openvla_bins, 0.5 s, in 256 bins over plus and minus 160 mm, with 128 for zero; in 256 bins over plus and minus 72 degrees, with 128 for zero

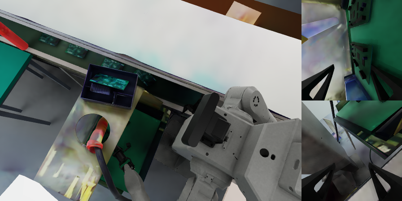R 275 128 1235, -60 71 37, -50 -69 51, 89. L -278 313 1154, -63 -64 44, 13 47 87, 89. Camera 1275, 0 -27 -96

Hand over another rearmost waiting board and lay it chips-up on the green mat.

128 128 128 128 128 128 255 148 141 92 128 128 128 255
